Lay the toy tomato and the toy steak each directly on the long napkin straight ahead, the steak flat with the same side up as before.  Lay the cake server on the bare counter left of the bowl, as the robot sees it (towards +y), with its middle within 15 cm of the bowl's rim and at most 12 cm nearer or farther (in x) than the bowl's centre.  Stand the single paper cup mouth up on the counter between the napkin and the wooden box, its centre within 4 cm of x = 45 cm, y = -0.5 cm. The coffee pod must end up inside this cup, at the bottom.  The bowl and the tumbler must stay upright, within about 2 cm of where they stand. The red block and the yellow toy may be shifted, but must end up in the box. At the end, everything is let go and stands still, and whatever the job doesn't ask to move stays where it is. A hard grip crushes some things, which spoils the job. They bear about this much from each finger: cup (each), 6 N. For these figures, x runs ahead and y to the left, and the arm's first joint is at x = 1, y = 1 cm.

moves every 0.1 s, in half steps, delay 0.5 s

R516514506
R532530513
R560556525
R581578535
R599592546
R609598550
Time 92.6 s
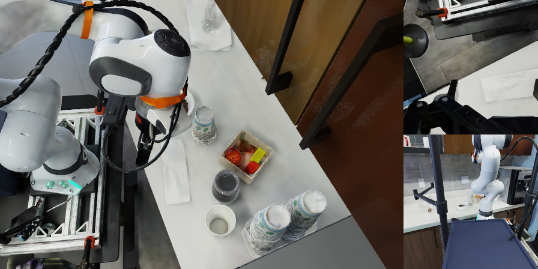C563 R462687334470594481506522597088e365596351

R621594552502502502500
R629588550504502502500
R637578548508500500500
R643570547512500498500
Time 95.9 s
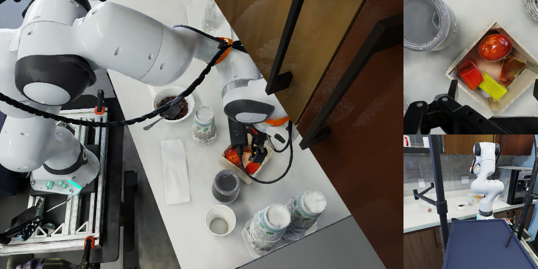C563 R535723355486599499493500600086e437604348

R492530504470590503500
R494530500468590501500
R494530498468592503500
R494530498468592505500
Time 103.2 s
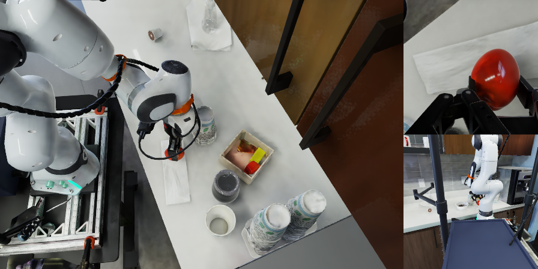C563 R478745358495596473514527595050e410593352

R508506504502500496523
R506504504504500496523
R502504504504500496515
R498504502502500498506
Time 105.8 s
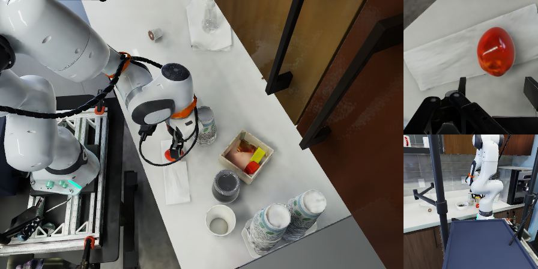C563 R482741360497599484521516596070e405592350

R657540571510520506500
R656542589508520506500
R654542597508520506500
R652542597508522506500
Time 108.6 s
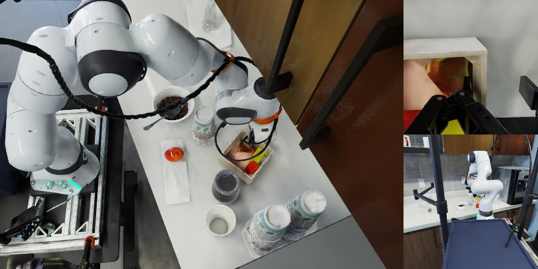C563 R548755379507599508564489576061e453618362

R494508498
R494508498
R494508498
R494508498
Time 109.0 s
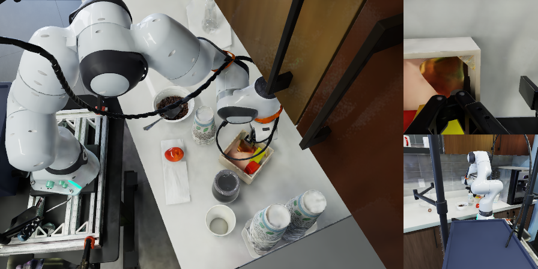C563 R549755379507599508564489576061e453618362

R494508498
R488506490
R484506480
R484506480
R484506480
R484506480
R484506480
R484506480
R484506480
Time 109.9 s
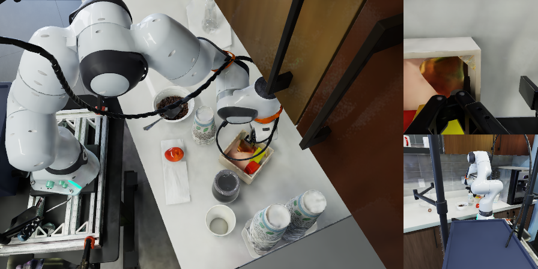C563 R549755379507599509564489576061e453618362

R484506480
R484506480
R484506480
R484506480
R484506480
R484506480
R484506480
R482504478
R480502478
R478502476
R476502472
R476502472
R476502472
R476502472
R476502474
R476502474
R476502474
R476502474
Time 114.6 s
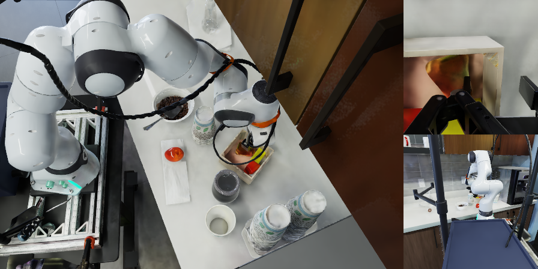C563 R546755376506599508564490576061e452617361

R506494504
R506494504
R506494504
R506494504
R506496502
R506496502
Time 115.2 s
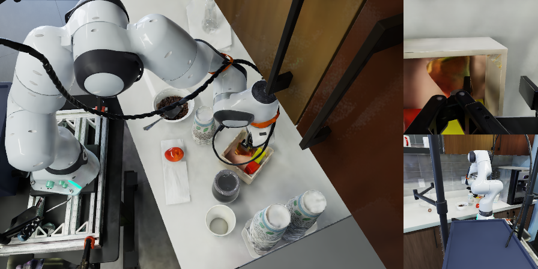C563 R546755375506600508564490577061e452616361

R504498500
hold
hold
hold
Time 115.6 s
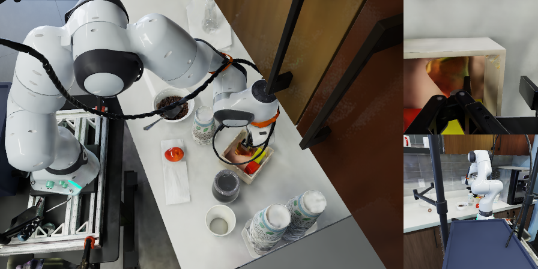C563 R546755376506600508563490577061e452616361

R510500508
R516500516
R518508518
R516518518
R512530514
R508538508
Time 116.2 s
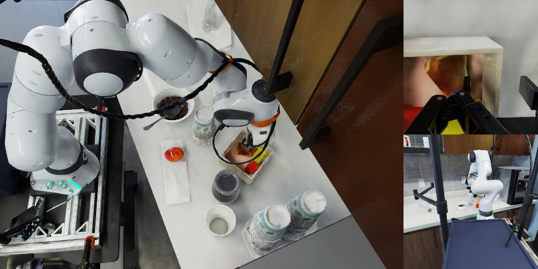C563 R546754376506599508563490577061e451616361

R508536506
R508528504
R500520494
R492516484
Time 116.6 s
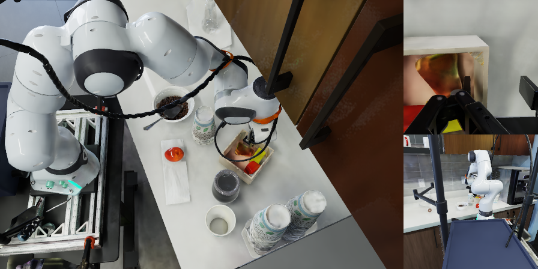C563 R548753378508599509563488576061e452616361

R484512476
R477512466
R471510463
R467504463
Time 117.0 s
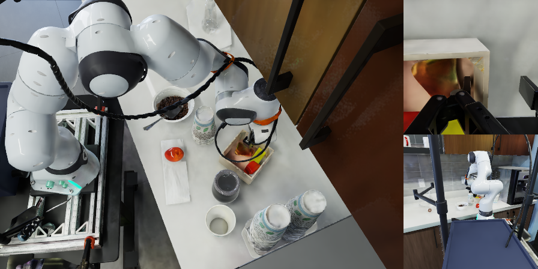C563 R548756378507599509563489577061e453618361

R470500473
R476498484
R482474492
R488450498500494500500
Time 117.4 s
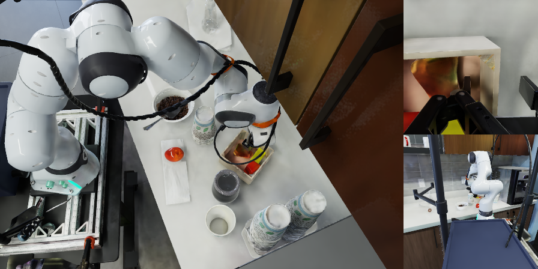C563 R547757376507599508565490576061e453618361

R490410500500494500500
R486376500500494502500
R457390465494492510492
R429416431486490516492
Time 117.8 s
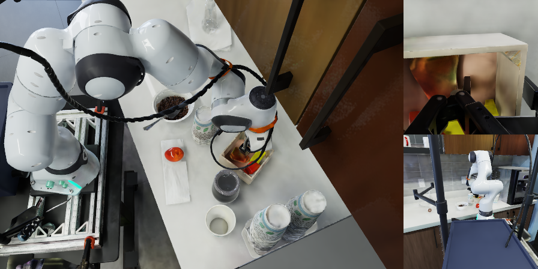C563 R545758372507599508565490575061e452617359

R421474423484490516495
R425522433486492514500
R445554461492494510500
R464566481496496508500
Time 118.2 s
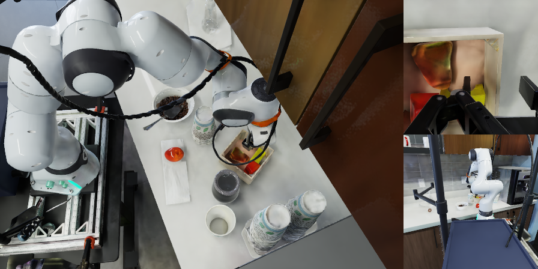C563 R546746373508599508563489576059e448612358

R484550494498496504500
R496534496
R500522498
R502514498
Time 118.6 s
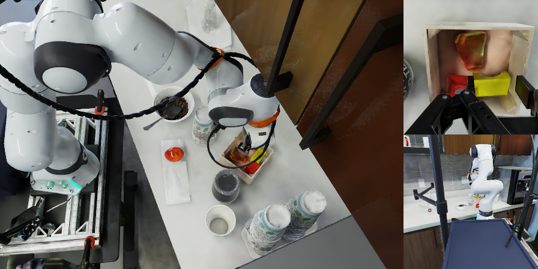C563 R539740363502600502561497579053e441607356

R502510498
R502510498
R502510498
R502510498
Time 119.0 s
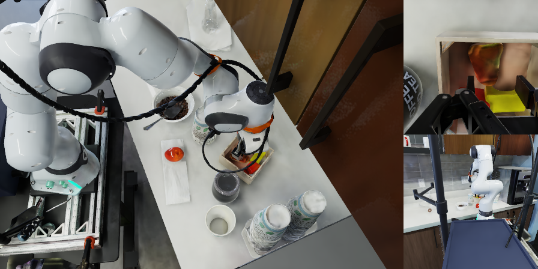C563 R535746361500600501561500579053e442608356

R502506500
R502504502
R504500502
R504498502
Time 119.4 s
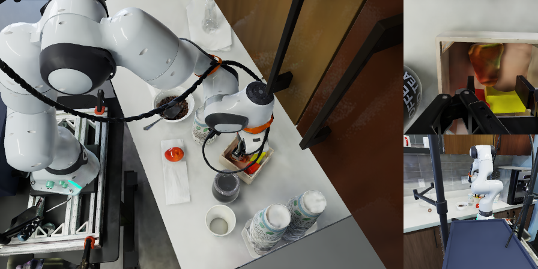C563 R535746361500600500560500580053e443608356

R504498502
hold
hold
hold
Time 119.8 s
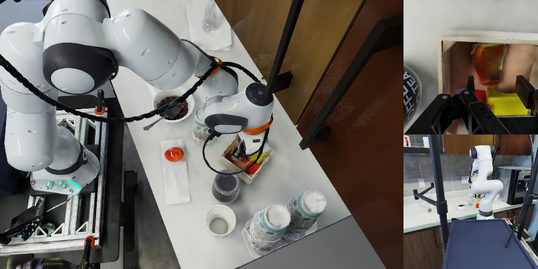C563 R535748361500600500559500581053e443608357

hold
hold
R500504496494502504500
R502510492490504508500
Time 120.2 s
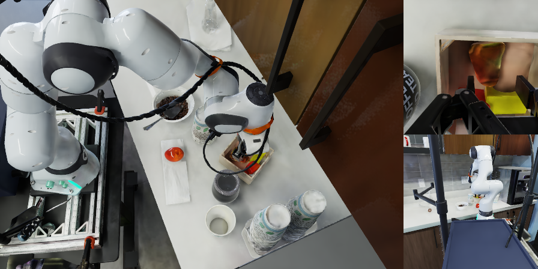C563 R535747361500600500560500580053e443609357

R504512490488506510500
R506514486486508510500
R504510488488506508500
R502506488490506506500
R500512490492506504500
R500520492494504504500
R500528492494504504500
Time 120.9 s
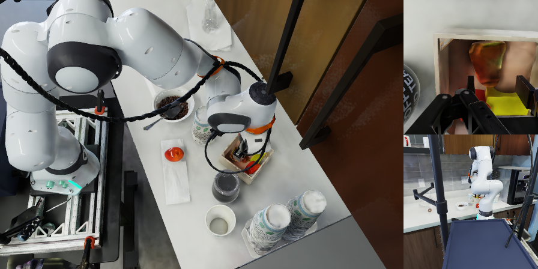C563 R536749361498600498560503580053e445610358

R502534492494504502500
R500536494494504502500
R500534494496504500500
R502528498500504496500
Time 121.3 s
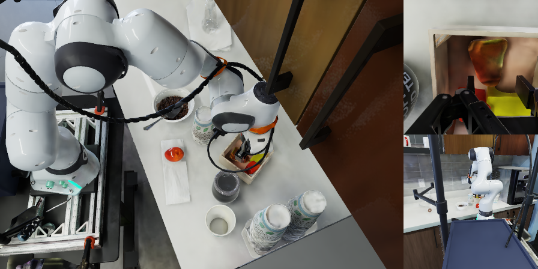C563 R537750360496600496561506579053e447612359

R502520500504504492500
R500514502508504490500
R496508504512504488500
R490506504510502492500
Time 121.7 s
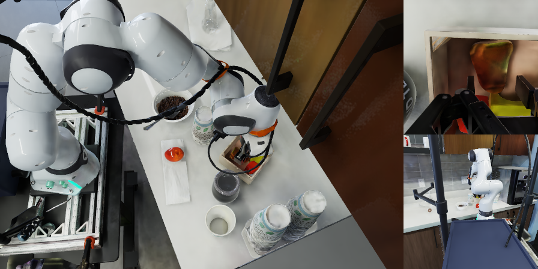C563 R536755360494600495560508579053e449614360

R486506504508502496500
R482504504
R482504504
R482502504504500500460
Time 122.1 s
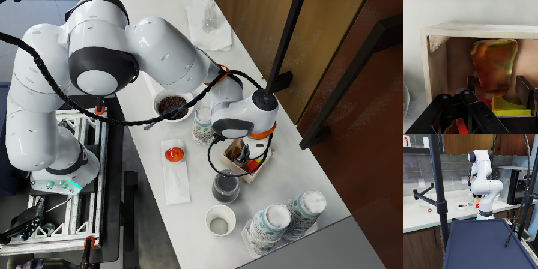C563 R538758360497600496561505579053e451615360

R480502502502500500460
R480502500502500502460
R480504498500500502461
R482502496500500502465
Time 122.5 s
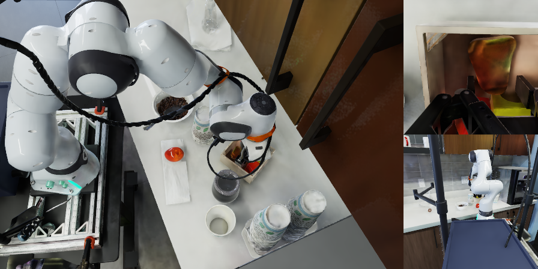C563 R539758360499600499562501578053e451615359

R482502496500500502465
R484484496500500502465
R486466496
R490450496
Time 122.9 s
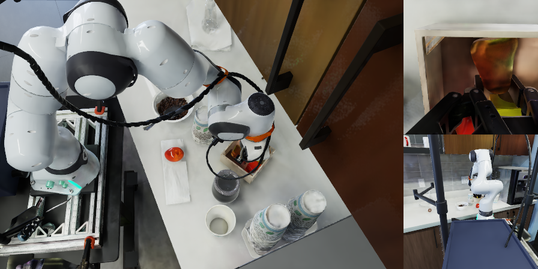C563 R539758361501600500562500578036e450615358

R494436496
R494442494
R492454494
R488468492
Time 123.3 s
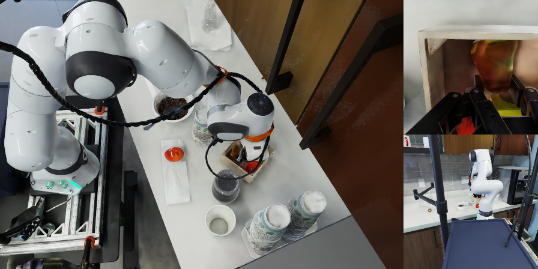C563 R538758361501600500562500578036e450614358

R488478490
R488482490
R490482490
R492482492
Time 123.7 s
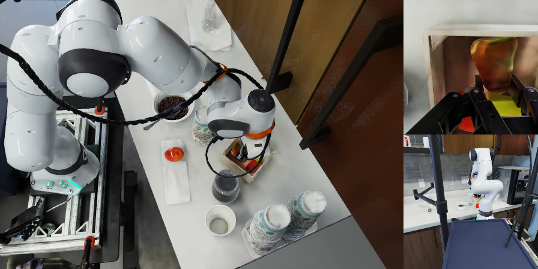C563 R538753361501600501562499578036e448612357

R496484494
R496490496
R498498498
hold
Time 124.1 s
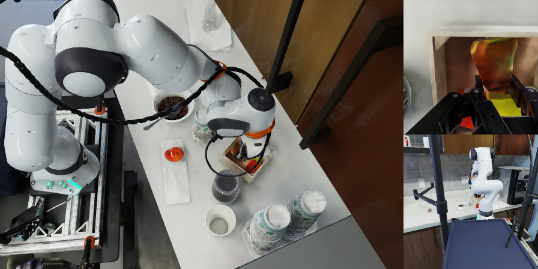C563 R538752361501600501562499578036e447611357

R500506502
R502504502
R504504502
R504502502
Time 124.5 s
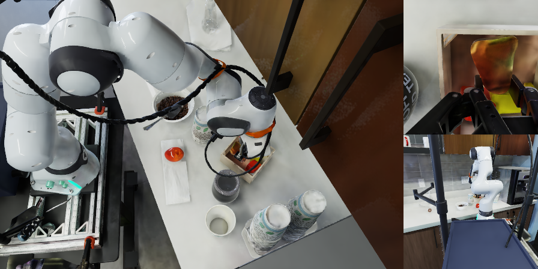C563 R537749360500600500562500579036e445610357

R506502502
R506502502
R506502502
R506502502
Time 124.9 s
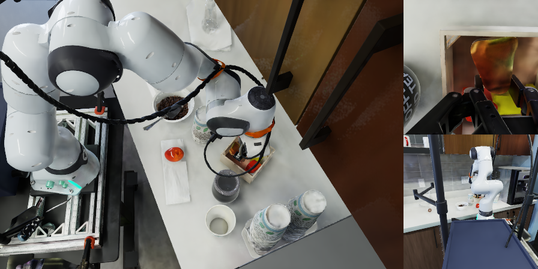C563 R536749360500600500562500579036e445610356

R506480502
R506456500
R490424498500496500490
R472398496500492502490
R424408493500474502490
R380430488502460500490
R342462477502450502490
R325484469502446502490
R331502451502450498490
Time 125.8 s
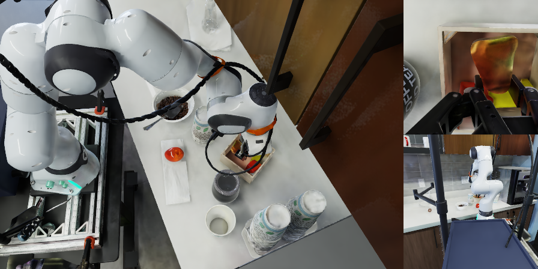C563 R537745360500600500561500579036e443608356

R341514433504454496490
R355524417504462494490
R366530408502466494490
R378534408502470494490
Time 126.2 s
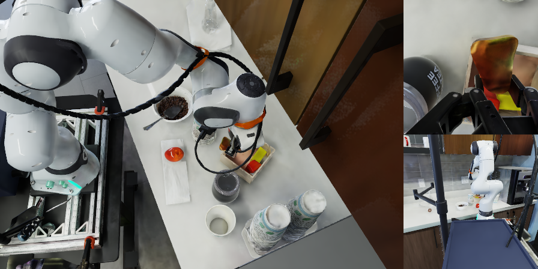C563 R524736358498600499547502588036e431600353

R386536412502474494490
R417546435502480494490
R445554455502484494490
R472556478502488494490
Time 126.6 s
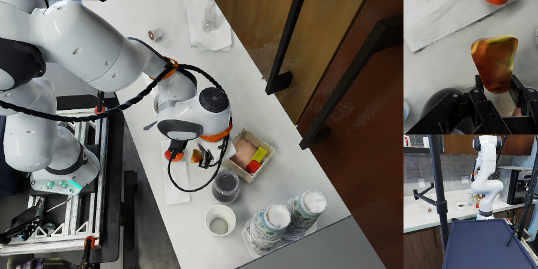C563 R505739351497600499530501595036e419595350

R490558490500492496490
R500556492500494496490
R504552494
R506538496
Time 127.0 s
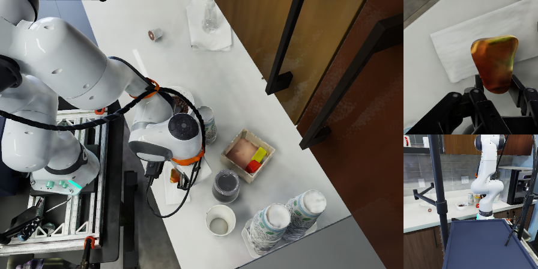C563 R487747337498600500519501598036e415594346

R508524494
R510512490500498498516
R512504490500498498516
R512502490500498498516
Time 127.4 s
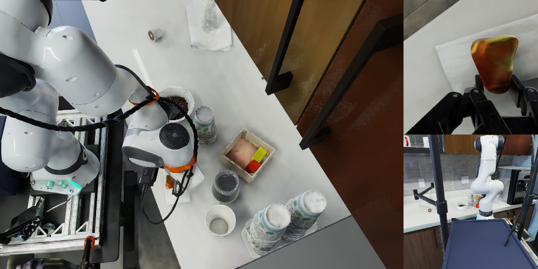C563 R483753336499600500516500599036e419595346

R508502492500498498509
R504504496
R502504498
hold
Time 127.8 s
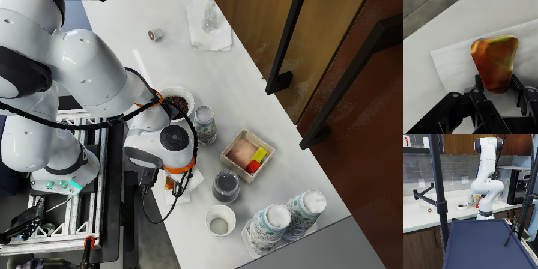C563 R483758336499600500516500599039e424597347

hold
hold
hold
hold
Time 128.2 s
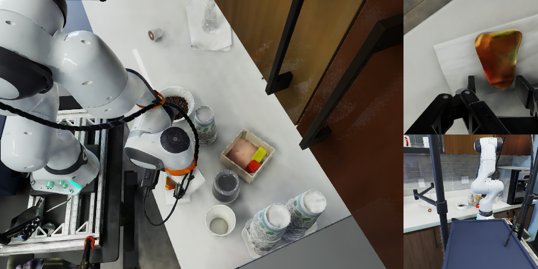C563 R484758335500600500515500599051e425597347

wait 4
R500476500
R500454500
R498412502
R494374504
R483352530500492502500
R473342552500482504500
R456370587498464508479
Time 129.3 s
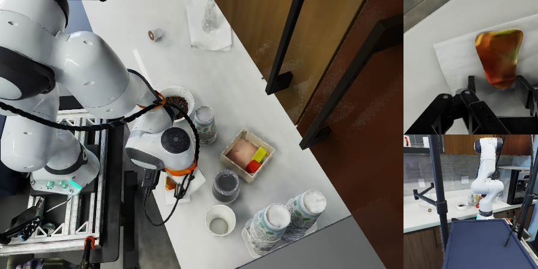C563 R485758335500600500514500599051e424597347

R444400615496450512479
R436434635492438516483
R432458639490430518493
R434468635490426520500
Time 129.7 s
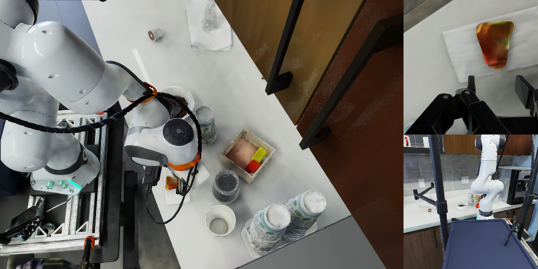C563 R486744335499600499510501599051e411593345

R436472629490424520500
R442470627490424520500
R448466627490424520500
R452466625490428520500
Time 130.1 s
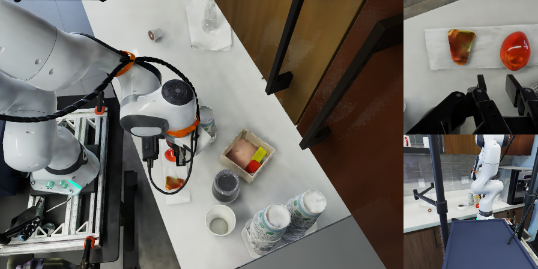C563 R481730352494600497486502599030e393591346

R454470621492432520500
R464478597492446518500
R473486576492458516500
R485492542494476512500
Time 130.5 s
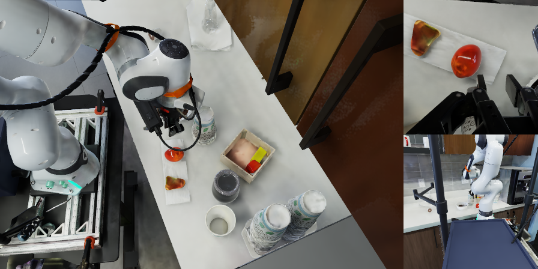C563 R473726373488599489449504586030e390591347

R492496518496488510500
R496498504496496508500
R496496498496498506500
R496496498
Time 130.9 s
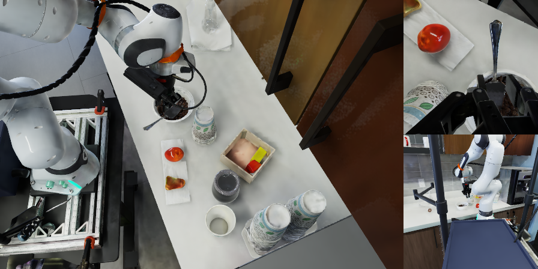C563 R466722391487597481423502564030e391591349

R494494498
R496496498
R498498500
R498498500
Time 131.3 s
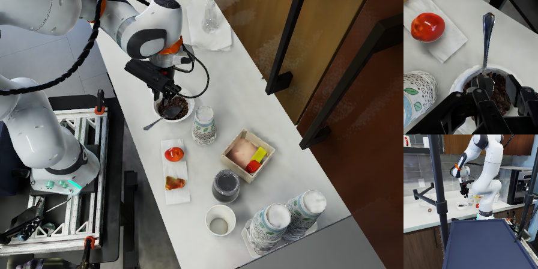C563 R466722395486597478418501558030e394591351

hold
hold
hold
hold
